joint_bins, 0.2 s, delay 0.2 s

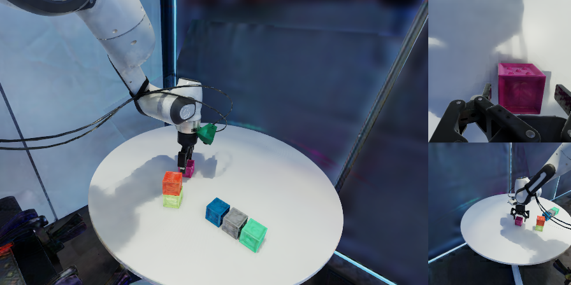R joints -3 49 6 -96 -8 143 -111, 662 30 37, -3 0 -100, -88 -48 3, 87. Camera 189 -421 509, 73 50 -47, 60 -79 9

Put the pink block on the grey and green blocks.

128 128 128 127 128 129 128 74
